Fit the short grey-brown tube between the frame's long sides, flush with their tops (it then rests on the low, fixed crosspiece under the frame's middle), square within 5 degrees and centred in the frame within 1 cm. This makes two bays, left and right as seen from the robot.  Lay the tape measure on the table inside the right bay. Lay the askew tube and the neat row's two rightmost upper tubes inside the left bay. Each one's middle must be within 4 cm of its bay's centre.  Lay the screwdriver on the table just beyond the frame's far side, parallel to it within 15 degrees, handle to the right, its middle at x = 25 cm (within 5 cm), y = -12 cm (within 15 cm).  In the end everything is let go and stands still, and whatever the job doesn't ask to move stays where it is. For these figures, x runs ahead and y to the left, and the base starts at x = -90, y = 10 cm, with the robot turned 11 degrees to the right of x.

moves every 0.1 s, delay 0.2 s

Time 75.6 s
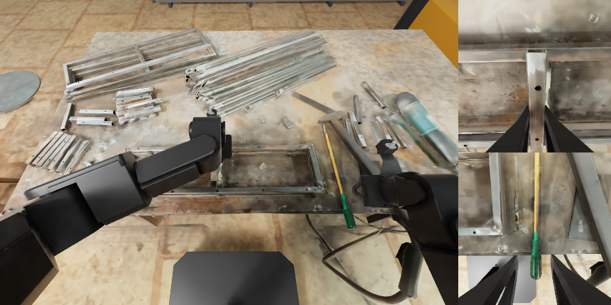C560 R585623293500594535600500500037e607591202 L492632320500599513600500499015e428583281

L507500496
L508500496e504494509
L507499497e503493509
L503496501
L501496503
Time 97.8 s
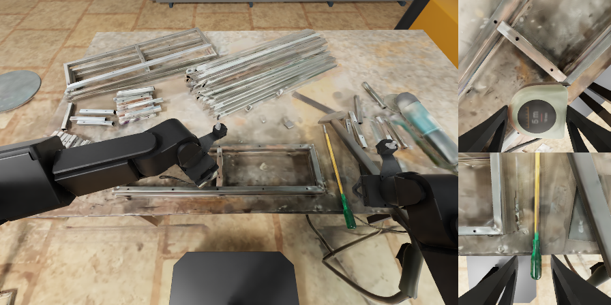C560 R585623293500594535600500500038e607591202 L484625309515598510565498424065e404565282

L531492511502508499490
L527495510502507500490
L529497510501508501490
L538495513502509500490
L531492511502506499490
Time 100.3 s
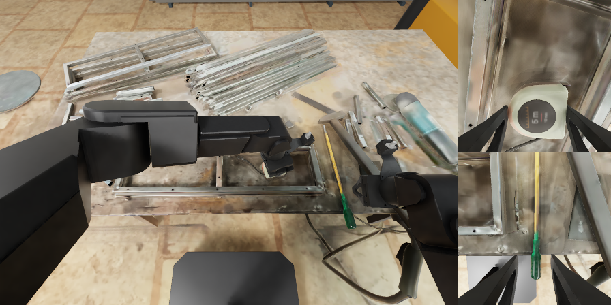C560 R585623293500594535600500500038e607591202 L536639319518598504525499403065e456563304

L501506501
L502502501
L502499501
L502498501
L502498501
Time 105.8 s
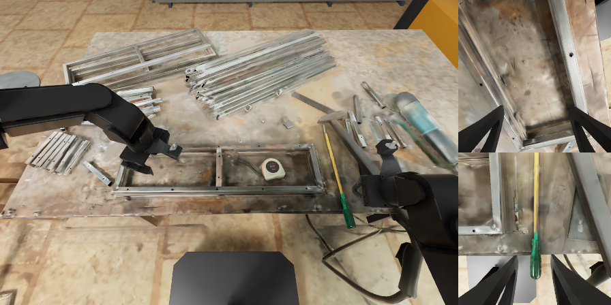C560 R585623293500594535600500500038e607591202 L449626316508600499465502406075e393535287

L467499500500504501500
L458497500500503501500
L465497502501500502500
L467496503501501502500
L466495503501505501500
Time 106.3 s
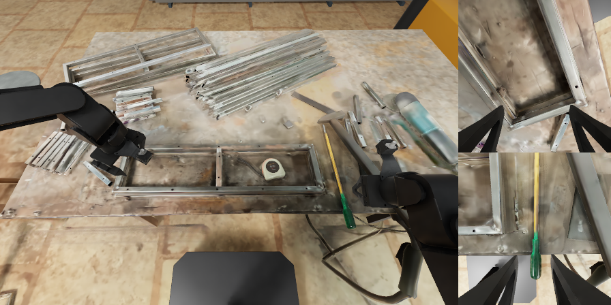C560 R585623293500594535600500500038e607591202 L435627316507600498457501410075e387532281

L458494503501503502500
L464496500501501502500
L466498499500501502500
L467498499500504502500
L465496500501502502500e491493487
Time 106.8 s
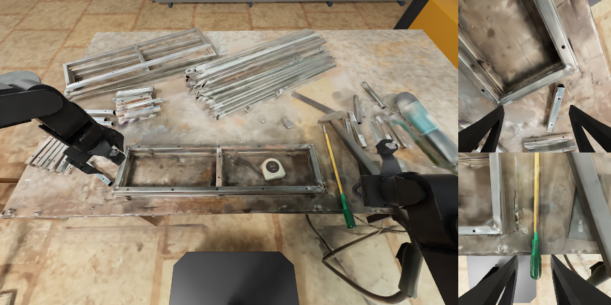C560 R585623293500594535600500500038e607591202 L419626317504600499449502414075e382528276

L468496499501501502500e491494487
L478498499
L482498500501500500500
L482499500
L481497499500499502500
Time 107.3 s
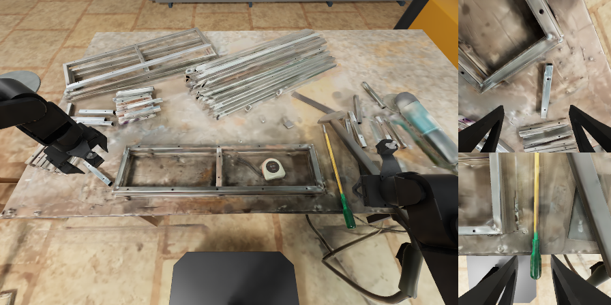C560 R585623293500594535600500500038e607591202 L408625317503600500443501418075e380525273

L483497501
L486497501501500501500
L484498500
L483497499
L485497500501499501500
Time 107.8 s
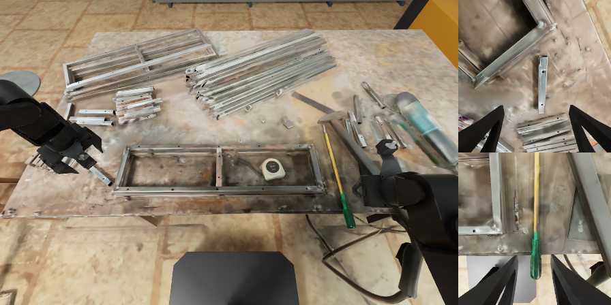C560 R585623293500594535600500500038e607591202 L405625317502600500441501419075e379524272

L489497501
L492498500
L493498500
L493498501
L494498501
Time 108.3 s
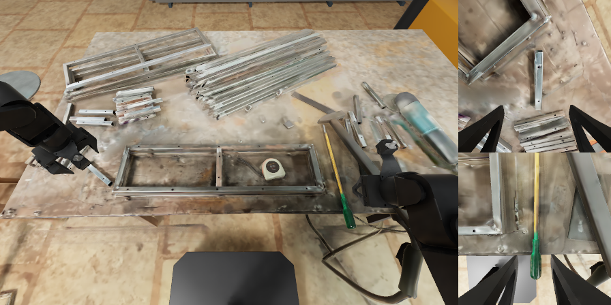C560 R585623293500594535600500500038e607591202 L402625317502600500440501420075e379524271

L497499500
hold
hold
hold
hold
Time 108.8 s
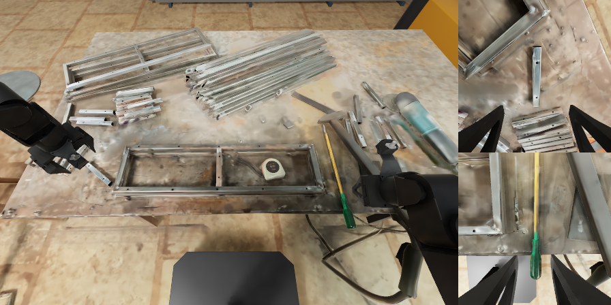C560 R585623293500594535600500500038e607591202 L400625317501600500442501419075e378523271

L498515501499501500466
L496529502499501500466
L494530501499500502480
L500530497
L501526500
L500525499
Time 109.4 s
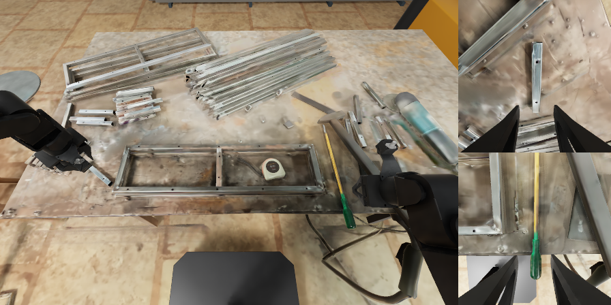C560 R585623293500594535600500500038e607591202 L398632318502600501442502419040e380527273

L501523497
L501514498
L502513498
L503513499
L504515498
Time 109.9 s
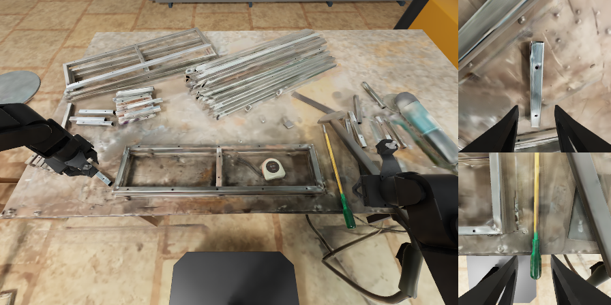C560 R585623293500594535600500500038e607591202 L397639319501600502442502418041e382531275

L504510498
L503510498
L503511498
L504514498
L505512498
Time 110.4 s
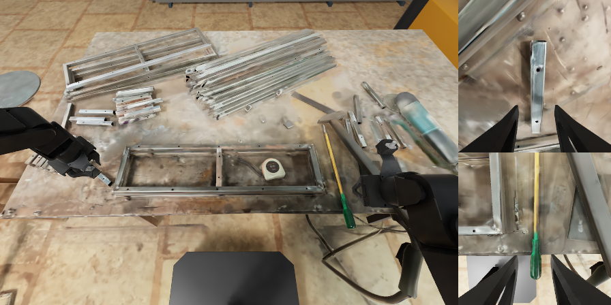C560 R585623293500594535600500500038e607591202 L397642319501600502442502418041e383533276

L505509498
L503506498
L503506498
L504505498
L505505497
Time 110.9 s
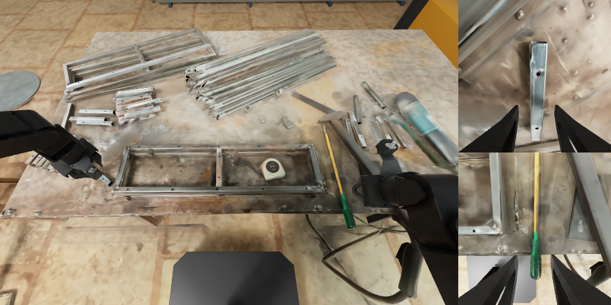C560 R585623293500594535600500500038e607591202 L397644319501600502442502418041e384535277

L504504498
L503502499
hold
L501501500500501500460
L501501500500501500460
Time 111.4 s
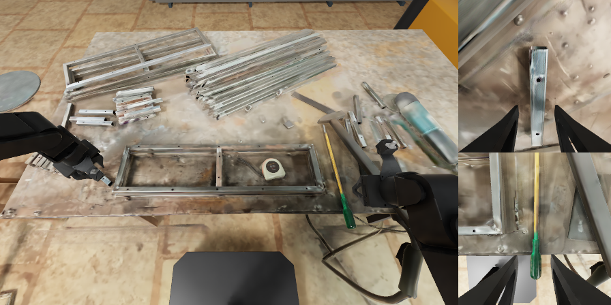C560 R585623293500594535600500500038e607591202 L398646318501600501442501419041e385535277

L501501500500500500473
L501501499500500499486
L501501499499500499486
L501501499499500500486
L501483499
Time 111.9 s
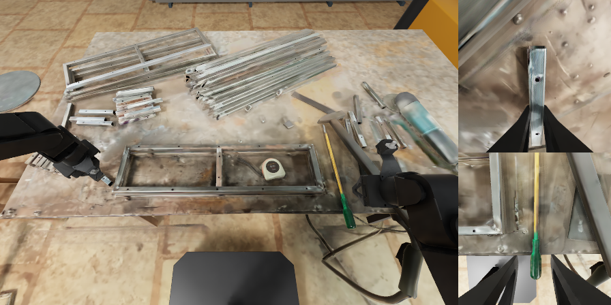C560 R585623293500594535600500500038e607591202 L398646319501600501441501419015e385535277

L501466500
L513451506502499498490
L519444511504496499490
L534464510503493498490
L543481513503491497490
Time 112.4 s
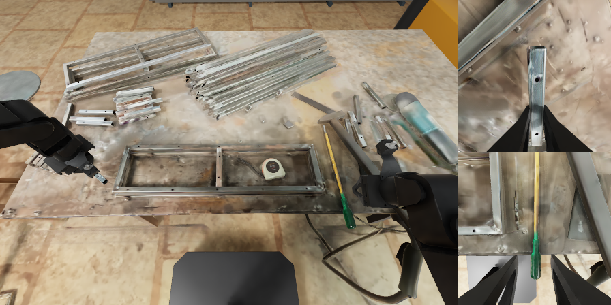C560 R585623293500594535600500500038e607591202 L399635317498600497443497418015e383530276

L541491512502490498490
L532496507501494498490
L528496507502494499490
L531495507501489499490
L538497509501490498490e508520506
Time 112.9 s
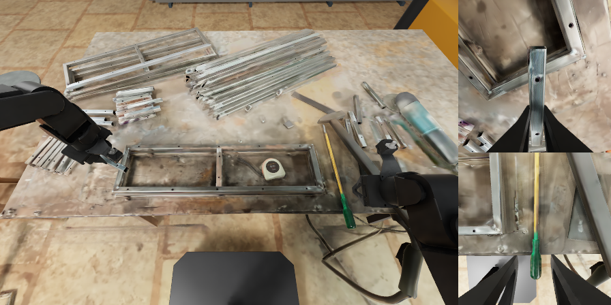C560 R585623293500594535600500500038e607591202 L414629320500600500455500411015e383531277

L530498509501494498490e507516505
L527498508501492498490
L528496509501488500490
L535497511502488499490
L530498508501493498490
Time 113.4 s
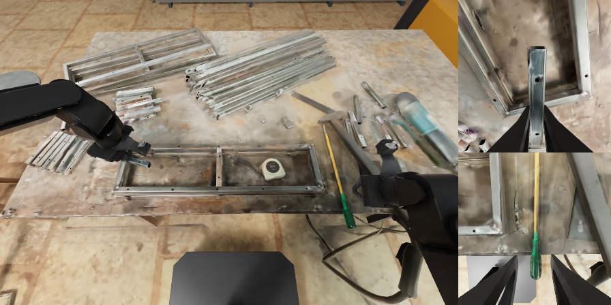C560 R585623294500594535600500500038e607591202 L430628321500600499473499404015e387538280

L527497506501493499490
L531496507501489499490
L540498508501490498490
L532497505501494498490
L523509504501497498490
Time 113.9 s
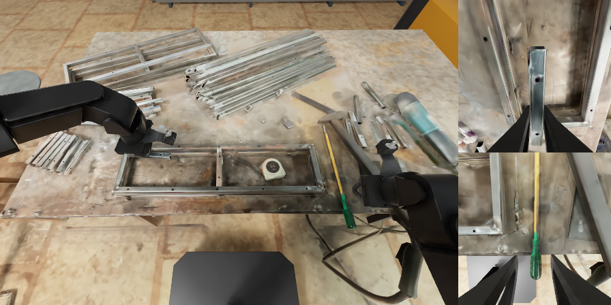C560 R585623293500594535600500500038e607591202 L445629324499600500492500400015e393543284

L517519504500496498490
L514524503500496499490
L510517504e511517501
L501513505
L498512506
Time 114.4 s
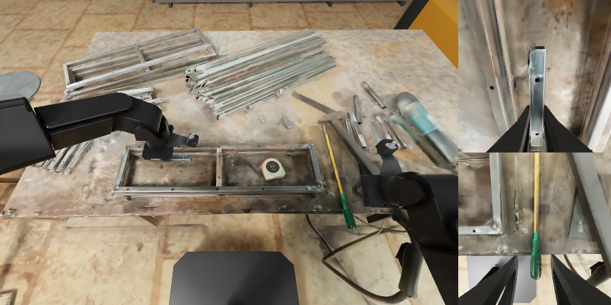C560 R585623293500594535600500500038e607591202 L456636324501600500498500400015e400550288

L498510506
L499508505
L498507504
L498506503
L498506503
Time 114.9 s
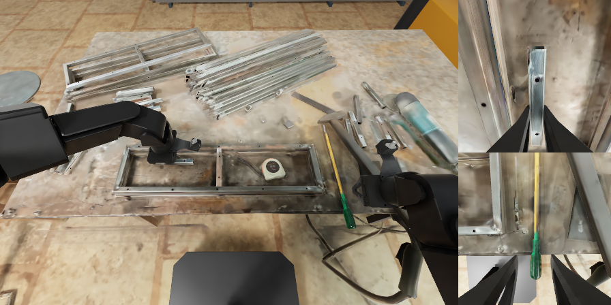C560 R585623293500594535600500500038e607591202 L457642325502600500499500400015e402554288

L498506503
L498506503
L497503503
L498500503
L498499503
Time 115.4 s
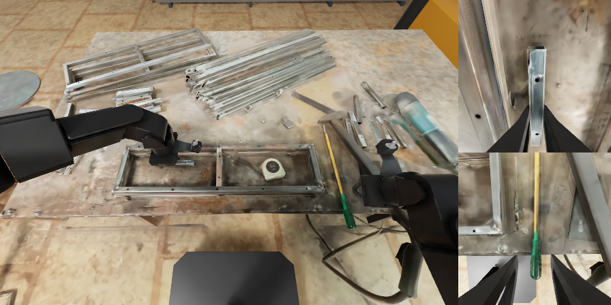C560 R585623293500594535600500500038e607591202 L457645325502600501499501400015e404556288

L498499502
L498499502
L498499502
L498499503
L498499502
L499499502
L499499502
L499499502
hold
hold
L499500500500500501514
L499500500500500500510
L500500500500500500509
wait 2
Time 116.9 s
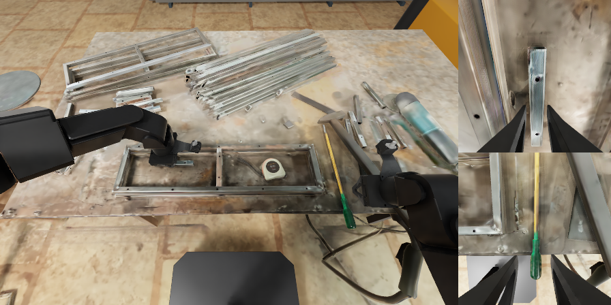C560 R585623293500594535600500500038e607591202 L456646325501600501500501400024e403555288

hold
L501483500
L501466500
L489458501501497498500
L472459504502493498500
L459475500501488499500
L461487499501485499500
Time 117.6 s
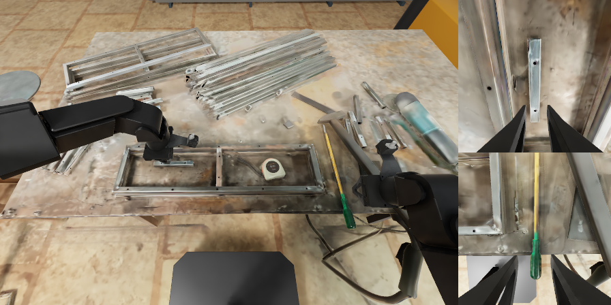C560 R585623293500594535600500500038e607591202 L453636325500600499502499400024e399551286

L474493498501487499500
L475495496501487499500
L472498492499486498500
L471499493499488499500
L468498496500487500500e486499480
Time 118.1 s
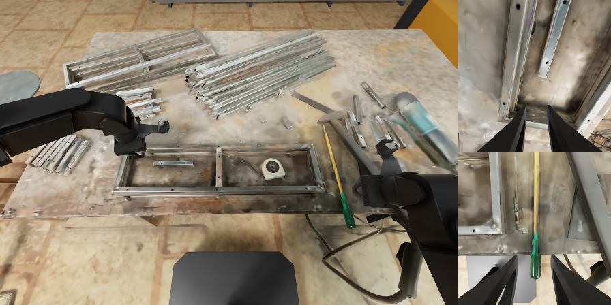C560 R585623293500594535600500500038e607591202 L436630325500600502526501403024e388545278

L469498497500485499500e486499479
L469500496499486499500
L464499497499485500500
L464498498500483499500
L467499496500486500500
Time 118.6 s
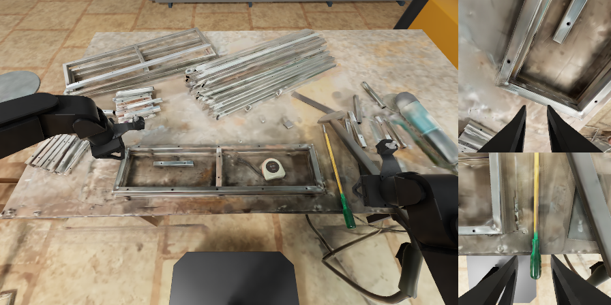C560 R585623293500594535600500500038e607591202 L422629324501600501546501411024e382543270

L464499495499486501500
L466499497500484500500
L468499498500486500500
L464499495499485500500
L463498496500484500500
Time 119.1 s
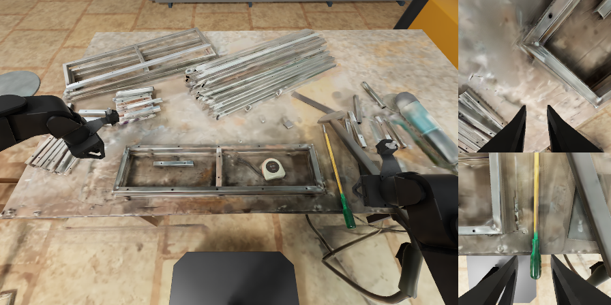C560 R585623293500594535600500500038e607591202 L407628324501600502566501425024e378540264

L466498496500486500500
L464498496500485500500
L464499497500483500500
L467499496500486501500
L467499496500487501500
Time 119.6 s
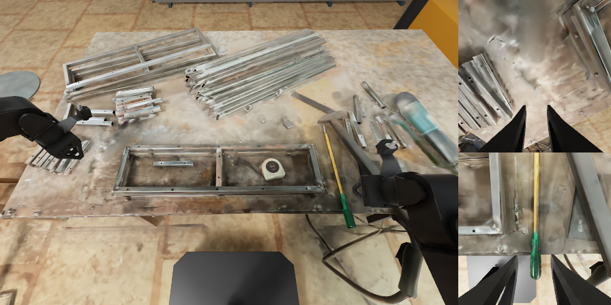C560 R585623293500594535600500500038e607591202 L392627323501600502582500443024e375538259

L472499497500488499500e497502492
L473499497500489500500e498503492
L477499496500490500500
L485499497500493499500
L486498498500494500500
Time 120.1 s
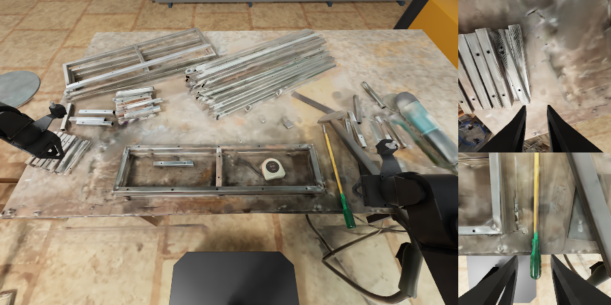C560 R585623293500594535600500500038e607591202 L380627323500600502591501459024e374537257

L487499498500494500500
L488499498500495500500
L488499497500495500500
L488499497500495500500
L488499497500495499500
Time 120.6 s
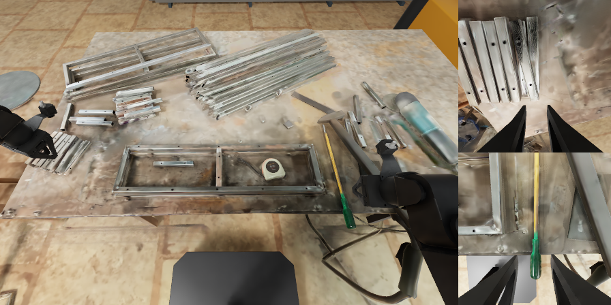C560 R585623293500594535600500500038e607591202 L375627323500600502594500467024e374537256

L490499497500495499500
L492499497500497500500
L496499498
L497499498
L497499498
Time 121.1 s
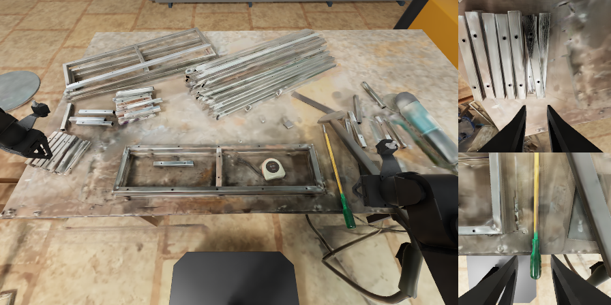C560 R585623293500594535600500500038e607591202 L372627322500600502596500471024e373537256

L498499498
L498499498
L498500498
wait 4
L495507488500500500538
L491514476500500500538
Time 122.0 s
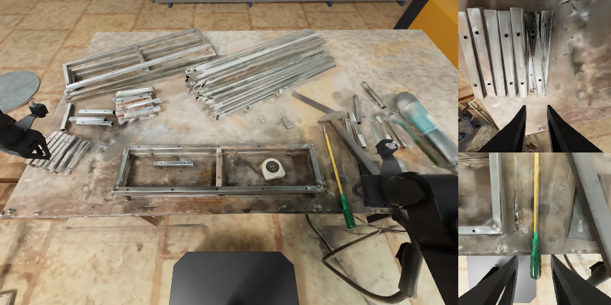C560 R585623293500594535600500500038e607591202 L371627322501600502596500472024e373537256

L488521468498500501524
L492520474498501500505
L499520481
L498518483
L498517489
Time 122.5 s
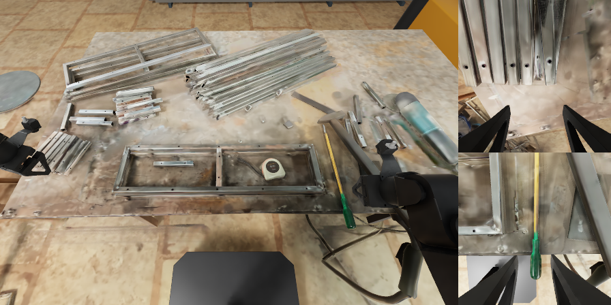C560 R585623293500594535600500500038e607591202 L367633313501600504596500474061e372537251

L499515496
L501514500
L506515501
L507512501
L505508502
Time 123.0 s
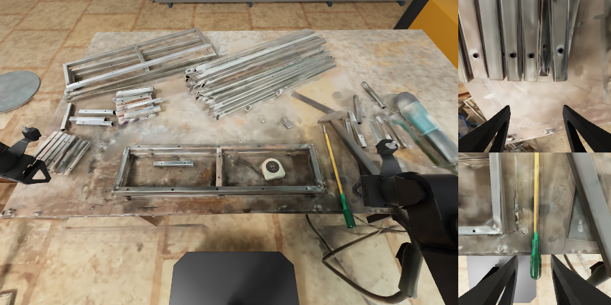C560 R585623293500594535600500500038e607591202 L364637310501600503597500475061e372539251

L505506505
L507505508
L508505508
L507503508
L505502505
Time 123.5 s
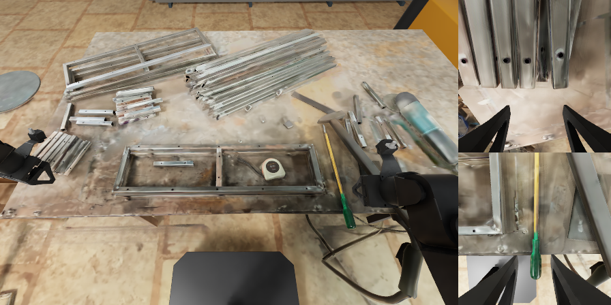C560 R585623293500594535600500500038e607591202 L365640311501600502597499475061e373541253

L504502504
L505502504
L505502504
L505502504
L505502503
L503501501
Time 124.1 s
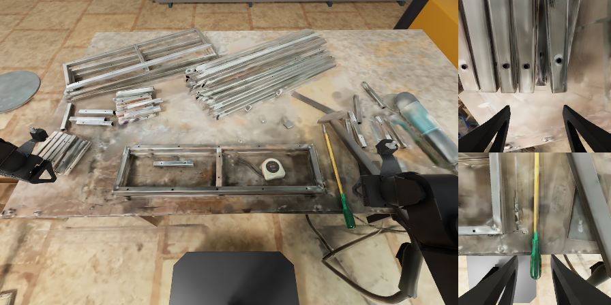C560 R585623293500594535600500500038e607591202 L366640312501600502597500474061e374541254

L501501500
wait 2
L503501506
L506501512
L506501513
L503501510
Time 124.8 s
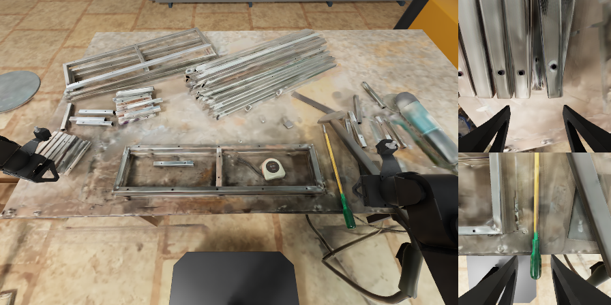C560 R585623293500594535600500500038e607591202 L367641313501600501596500473061e374542255

L499501504
L498501502
L501501499
L503500498
L507500497
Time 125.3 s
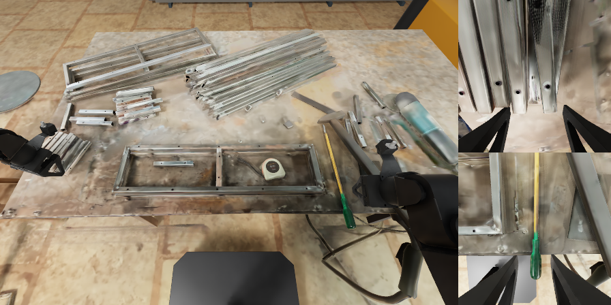C560 R585623293500594535600500500038e607591202 L369641317501600502596500473061e376543258

L510501495
L512500495
L510501491
L506501492
L502500494
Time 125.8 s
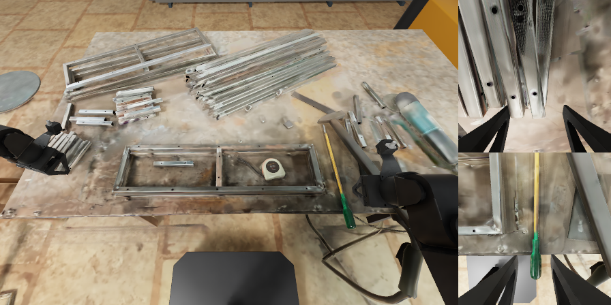C560 R585623293500594535600500500038e607591202 L373641318500600503596500472061e376544257

L501500499
L502500504
L502500509
L503500511
L502499511
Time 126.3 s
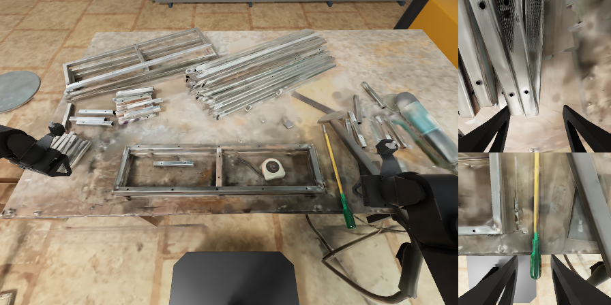C560 R585623293500594535600500500038e607591202 L374641317500600501596500472061e375543257

L499500505
L498500505
L498500506
L499500509
L499500508
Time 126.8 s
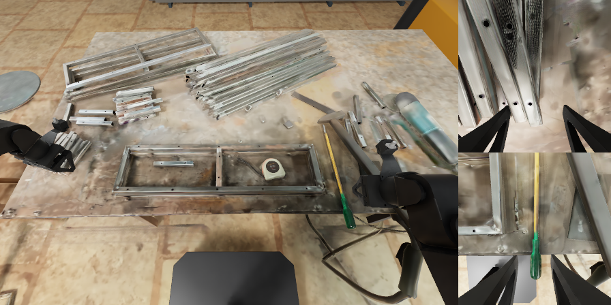C560 R585623293500594535600500500038e607591202 L375641320501600501596500472061e377545259

L498500504
L498500501
L497500499
L497500499
L497500499
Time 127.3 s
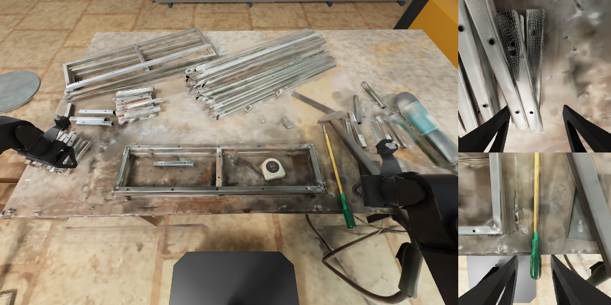C560 R585623293500594535600500500038e607591202 L376641323501600502596499472061e378546261

L497500499
L498500499
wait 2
L499500500500500500460
L499500499500500500460
L499500500500500500460
L500500500500500500471
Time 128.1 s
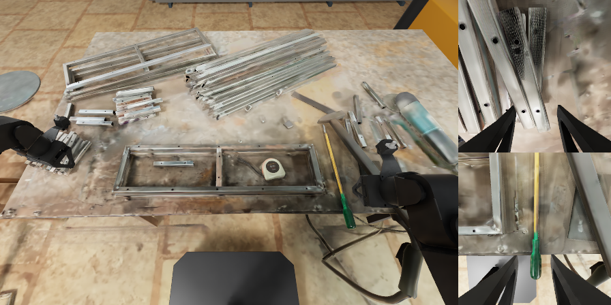C560 R585623293500594535600500500038e607591202 L376641323501600502596500473047e378546261

L500501500500500500471
L500500499500500500471
L498490494
L498479489
L506462491501502500490
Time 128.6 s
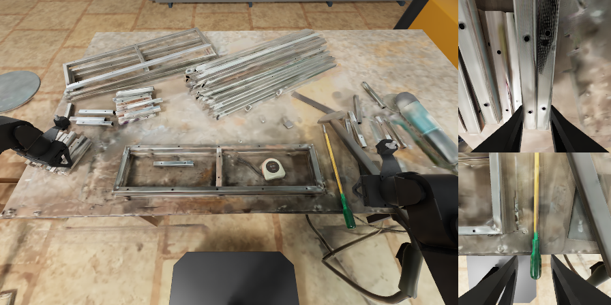C560 R585623293500594535600500500038e607591202 L375641323501600501596500473030e378545261

L515454495501503500490
L535467501502512497490
L546483504502519497490
L547493504502522498490
L547495502501522498490
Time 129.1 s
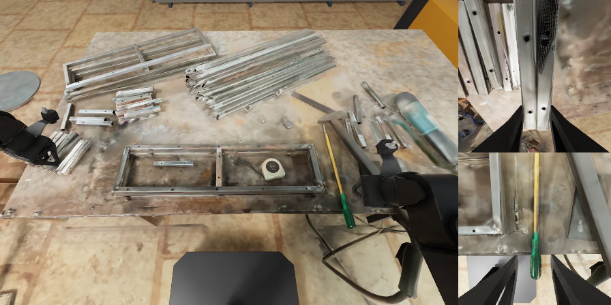C560 R585623293500594535600500500038e607591202 L377628318499600499595501469030e373537254

L532498501500513498490
L534499502501513498490
L537498501501517499490
L533499501500514498490
L537499502500515497490e505510506
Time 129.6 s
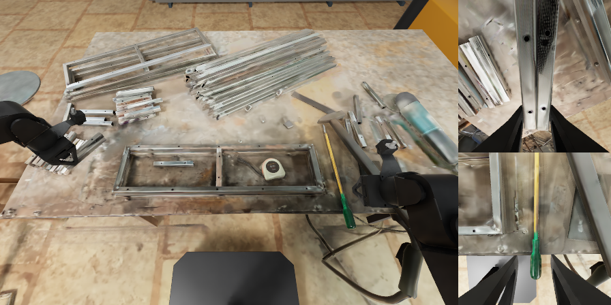C560 R585623293500594535600500500038e607591202 L392626318498600501583502444030e373537255

L537498501501517499490e505511506
L532497502502511497490
L536500499500514497490
L537500497499517499490
L531500499500512498490
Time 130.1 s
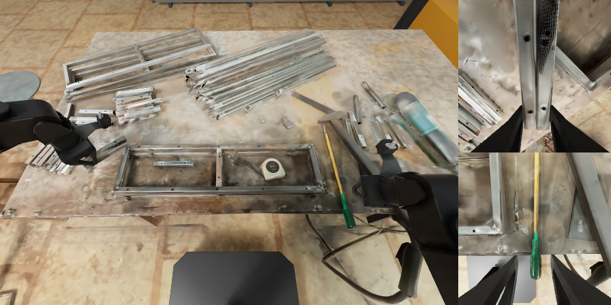C560 R585623293500594535600500500038e607591202 L407626318499600501565502424030e375540258

L536499500501514497490
L535497500501518499490
L530497501500513499490
L537498501500514498490
L537498499500518498490
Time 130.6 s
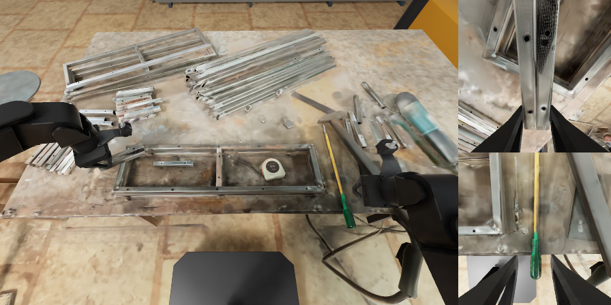C560 R585623293500594535600500500038e607591202 L417626316499600501547501411030e377543261

L530498500501513498490
L534497501501513498490
L535498499501518500490
L531497500501513498490
L535500499500514497490
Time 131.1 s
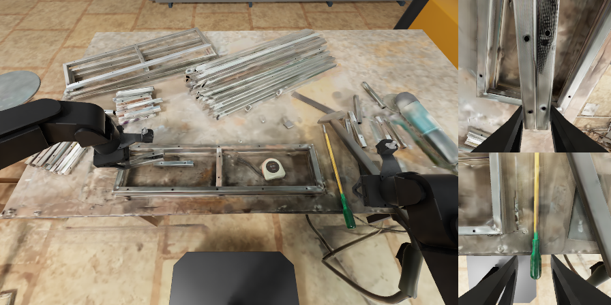C560 R585623294500594535600500500038e607591202 L431627316499600500523501403030e382547267

L534502498500518499490
L530516500500512499490
L524526501500505498490
L509530498
L502528494
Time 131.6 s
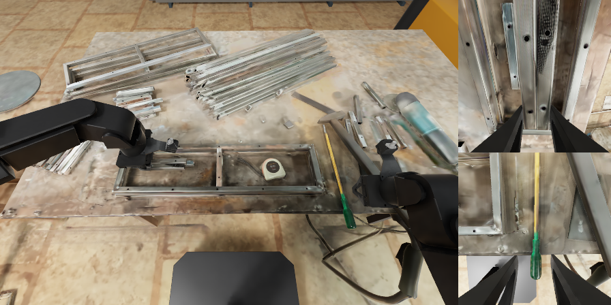C560 R585623293500594535600500500038e607591202 L446629316502600502500502400030e388551274

L503523495
L504518497
L503515497
L502514496
L503512497e505510498
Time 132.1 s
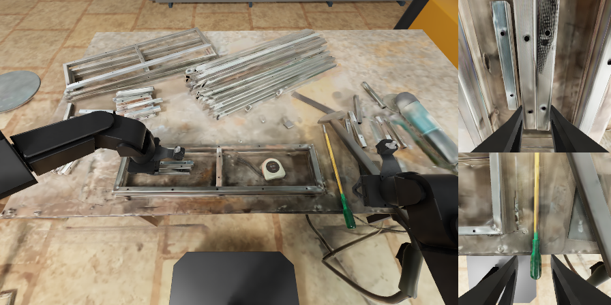C560 R585623293500594535600500500038e607591202 L447639316501600502500502400030e392556276

L504511497e505510498
L505510497
L504508500
L503506501
L504505499
